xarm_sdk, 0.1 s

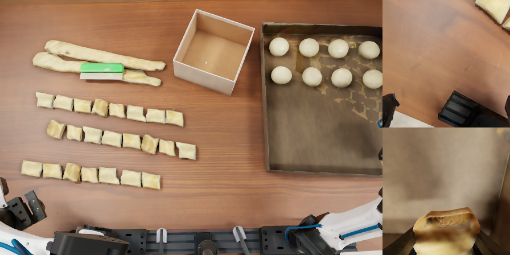R 208 -509 62, -1 0 -100, -4 -100 0, 44. L 67 433 128, 17 8 -98, 50 -87 1, 94. Camera 38 27 919, 29 0 -96, -2 -100 -1
right.set_servo_cartesian([208.5, -509.4, 61.5, -179.8, 0.9, -2.4])
right.set_gripper_position(395)
left.set_servo_cartesian([67.3, 432.6, 127.6, 179.3, -10.7, 29.9])
left.set_gripper_position(850)

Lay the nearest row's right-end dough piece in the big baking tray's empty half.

right.set_servo_cartesian([209.1, -514.6, 52.6, -179.9, 0.4, -2.2])
right.set_gripper_position(382)
left.set_servo_cartesian([67.5, 432.5, 127.6, 179.3, -10.7, 29.9])
